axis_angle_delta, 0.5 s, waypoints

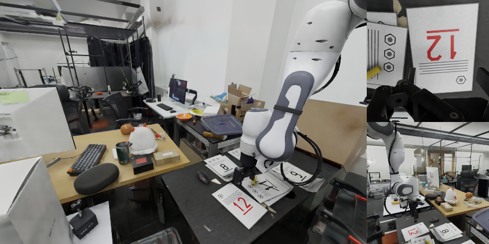R 462 42 118, -1 -1 -100, 17 99 -1, 86. Camera 241 588 615, 72 -60 -36, -64 -77 0

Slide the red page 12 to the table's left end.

position: 0.5 0.3 0.0; rotation: 0.18 -0.15 -0.97 1.4
